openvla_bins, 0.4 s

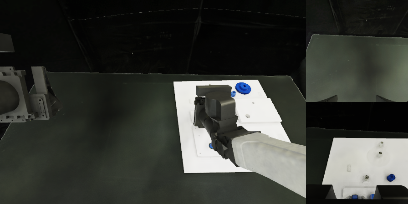R 174 49 579, 1 -36 93, 100 -2 -2, 21. L -260 11 365, 1 -25 97, 100 -2 -2, 73. Camera 539, -2 -56 -83

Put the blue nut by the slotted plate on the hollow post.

146 106 111 136 126 127 75 128 128 128 128 128 128 250
